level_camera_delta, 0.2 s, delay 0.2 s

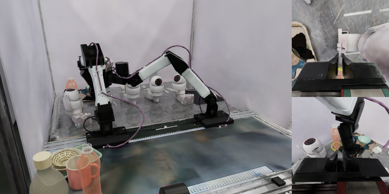R -284 384 1220, -89 2 45, 45 -2 89, 16. L -309 525 1290, 47 88 11, 24 -1 -97, 10. Camera 584, 0 37 93, 100 0 0

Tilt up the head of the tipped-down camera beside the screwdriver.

R500537505499500489499 L500500500500500500490
